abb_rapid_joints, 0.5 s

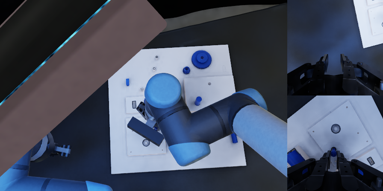R joints -171 -78 126 -138 -90 -123, 427 -52 54, 0 0 -100, 75 66 1, 12. L joints -202 -103 127 -119 -90 5, 407 226 198, 9 -4 -100, -46 -89 0, 27. Camera 186 61 1058, 31 -9 -94, -29 -96 0
T_ROB_R: MoveAbsJ [-171.5,-78.2,126.1,-138.3,-89.9,-122.6], vmax, fine, tool0;
T_ROB_R: g_MoveTo 11.5;
T_ROB_L: MoveAbsJ [-202.5,-103.4,126.7,-118.9,-90.1,4.7], vmax, fine, tool0;
T_ROB_L: g_MoveTo 26.7;

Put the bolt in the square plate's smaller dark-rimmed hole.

T_ROB_R: MoveAbsJ [-171.5,-78.0,126.0,-138.0,-89.8,-126.3], vmax, fine, tool0;
T_ROB_R: g_MoveTo 0.0;
T_ROB_L: g_MoveTo 26.9;
